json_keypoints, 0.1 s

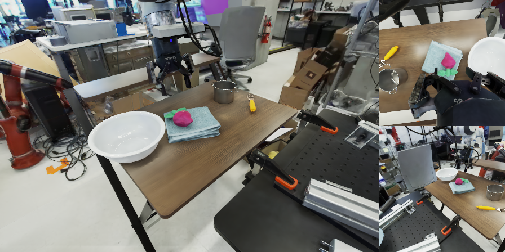R 646 143 126, -34 3 -94, 9 100 0, 87. Camera 204 454 379, 63 -51 -58, -64 -77 -3
{"arm": {"points": [686.3, 140.3, 239.2, 641.1, 90.3, 126.5, 650.1, 196.6, 126.2]}}

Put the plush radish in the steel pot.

{"arm": {"points": [687.7, 140.7, 222.8, 639.0, 91.2, 111.4, 648.1, 197.4, 111.2]}}
